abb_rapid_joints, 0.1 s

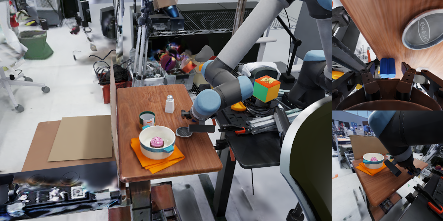R joints -169 -55 108 -126 -132 -65, 514 70 29, -9 -70 -71, 99 -13 0, 60. Camera 758 949 675, -11 -82 -56, -99 12 2
MoveAbsJ [-168.9,-55.2,108.4,-125.8,-131.9,-64.8], vmax, fine, tool0;
g_MoveTo 59.5;

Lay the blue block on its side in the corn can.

MoveAbsJ [-169.1,-54.9,108.7,-126.3,-132.0,-65.0], vmax, fine, tool0;
g_MoveTo 59.8;
